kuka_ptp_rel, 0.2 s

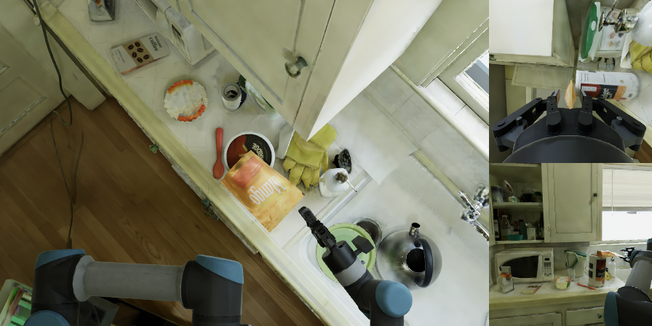R joints -249 -12 5 -340 -41 -104, 524 -465 242, 47 87 15, 13 10 -99, 44. Camera 367 -368 1535, 16 7 -98, 41 -91 0

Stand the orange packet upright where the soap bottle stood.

PTP_REL {A1 0.02, A2 -0.25, A3 0.55, A4 -0.30, A5 0.02, A6 0.00}
